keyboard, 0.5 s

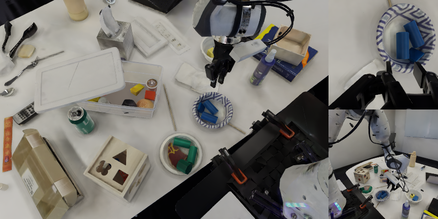R 193 713 476, -2 93 -37, -79 -24 -57, 38. Camera 830, 0 89 46, 100 0 0

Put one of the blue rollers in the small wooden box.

> a8 f2 s12 q2 x1
